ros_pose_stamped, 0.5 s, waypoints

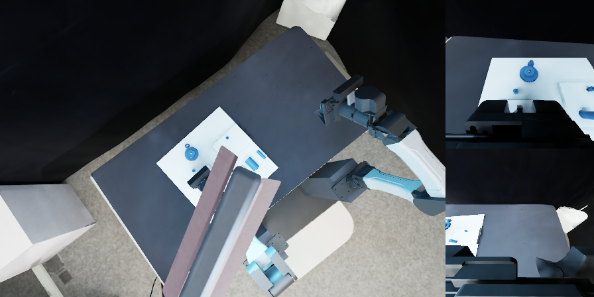R 332 -256 231, 74 -2 -67, -2 -100 0, 74. L 414 257 37, 75 5 -66, 7 -100 0, 9. Camera 355 200 1075, 10 -8 -99, -62 -78 0
right_pose: {position: {x: 0.3322, y: -0.2555, z: 0.2313}, orientation: {x: 0.915, y: -0.011, z: 0.404, w: 0.006}}
right_gripper: {position: 0.0740}
left_pose: {position: {x: 0.4137, y: 0.2574, z: 0.0367}, orientation: {x: -0.911, y: -0.034, z: -0.410, w: 0.014}}
left_gripper: {position: 0.0092}

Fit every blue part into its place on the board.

right_pose: {position: {x: 0.3320, y: -0.2554, z: 0.2306}, orientation: {x: 0.915, y: -0.011, z: 0.402, w: 0.006}}
left_pose: {position: {x: 0.4170, y: 0.2574, z: 0.0310}, orientation: {x: -0.913, y: -0.034, z: -0.407, w: 0.014}}
left_gripper: {position: 0.0000}
